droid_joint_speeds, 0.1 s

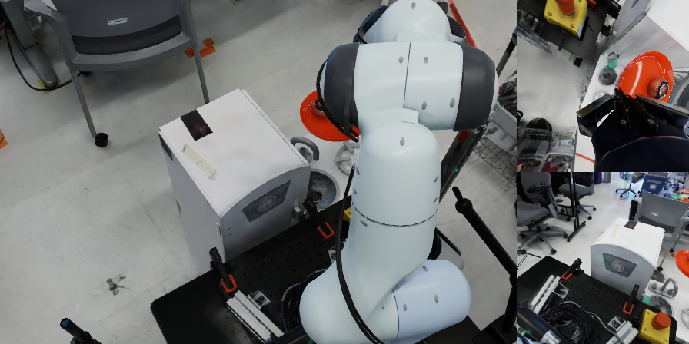R joints -18 23 -25 -122 38 132 -11, 441 -330 17, 16 28 -95, 84 47 28, 4. Camera -154 296 1068, 48 -26 -84, -47 -88 0

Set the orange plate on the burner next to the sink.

[-0.04, 0.19, 0.00, 0.05, 0.26, 0.13, 0.10, 1.00]
